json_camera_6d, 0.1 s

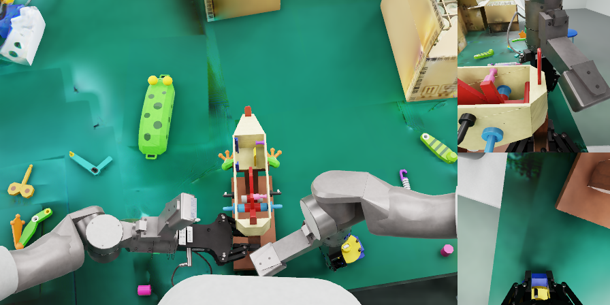R 189 197 1015, 14 45 88, -36 -81 47, 20. L 44 158 955, 98 8 18, 2 88 -48, 17. Camera 1010, -6 -48 -88
{"right": {"position": [0.189, 0.197, 1.015], "rotation": [-0.923, 0.381, -0.051, -0.359, -0.807, 0.470], "gripper": 0.020}, "left": {"position": [0.044, 0.158, 0.955], "rotation": [0.199, -0.476, -0.857, 0.022, 0.876, -0.482], "gripper": 0.017}}

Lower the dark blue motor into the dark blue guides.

{"right": {"position": [0.189, 0.197, 1.015], "rotation": [-0.923, 0.380, -0.052, -0.358, -0.807, 0.469], "gripper": 0.006}, "left": {"position": [0.044, 0.158, 0.955], "rotation": [0.200, -0.477, -0.856, 0.024, 0.876, -0.482], "gripper": 0.004}}
